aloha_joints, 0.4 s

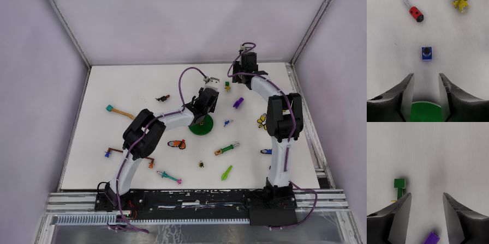R joints 8 127 98 -12 8 5, 580 -244 86, 76 -3 -65, -3 -100 1, 45. L joints -47 129 90 6 -23 -13, 451 -82 66, 81 -29 -51, -34 -94 0, 33. Camera -150 17 968, 48 2 -88, -1 -100 -3
[-0.813, 2.254, 1.578, 0.101, -0.401, -0.234, 0.38, 0.136, 2.210, 1.707, -0.202, 0.146, 0.090, 0.52]

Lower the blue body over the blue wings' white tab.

[-0.811, 2.271, 1.613, 0.095, -0.418, -0.246, 0.38, 0.136, 2.212, 1.707, -0.202, 0.146, 0.090, 0.53]
